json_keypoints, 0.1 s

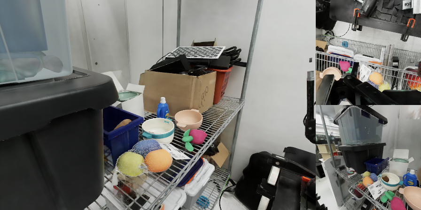R 360 83 445, -4 -23 -97, -24 95 -22, 84. Camera 344 340 360, 65 -67 -37, -72 -69 -1
{"arm": {"points": [364.9, 110.4, 561.6, 372.6, 33.1, 456.3, 347.9, 132.0, 433.7]}}

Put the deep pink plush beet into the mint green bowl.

{"arm": {"points": [393.5, 76.9, 532.9, 411.2, 4.8, 425.1, 369.3, 98.5, 406.1]}}
